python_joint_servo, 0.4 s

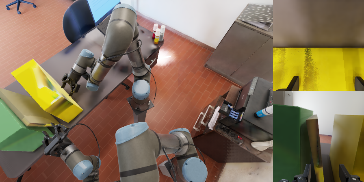R joints 72 -129 -104 42 40 2, -556 274 157, -36 93 -10, 92 37 12, 50. L joints 55 -104 -135 11 131 143, -442 520 62, -77 -26 -58, 31 -95 0, 88. Camera -232 -96 881, 23 41 -88, 87 -49 0
right.servo_j([1.258, -2.253, -1.815, 0.725, 0.706, 0.033])
right.gripper.move(0.050)
left.servo_j([0.962, -1.822, -2.361, 0.198, 2.284, 2.499])
left.gripper.move(0.088)

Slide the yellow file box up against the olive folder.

right.servo_j([1.256, -1.917, -1.775, -0.064, 0.793, 0.392])
right.gripper.move(0.066)
left.servo_j([1.073, -1.866, -2.313, 0.265, 2.200, 2.614])
